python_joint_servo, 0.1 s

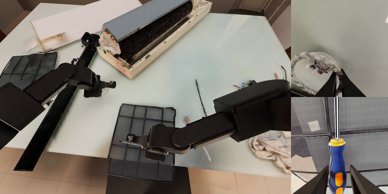R joints -47 18 113 -111 -44 -29 75, 299 -14 33, 1 1 -100, 98 -19 0, 37. L joints 35 -36 -48 74 12 -54 -53, 562 261 26, 22 0 -98, -97 -6 -22, 7. Torso joints 20. Base. Camera 216 27 582, 50 0 -87, 0 -100 0
right.servo_j([-0.827, 0.309, 1.976, -1.936, -0.773, -0.503, 1.314])
right.gripper.move(0.037)
left.servo_j([0.615, -0.631, -0.846, 1.286, 0.208, -0.945, -0.917])
left.gripper.move(0.007)
torso.move(0.020)
base.move(0.000, 0.000, 0.000)

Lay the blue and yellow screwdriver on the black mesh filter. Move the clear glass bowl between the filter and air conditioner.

right.servo_j([-0.841, 0.309, 1.976, -1.964, -0.779, -0.520, 1.346])
right.gripper.move(0.038)
left.servo_j([0.616, -0.650, -0.842, 1.330, 0.285, -0.961, -1.010])
left.gripper.move(0.000)
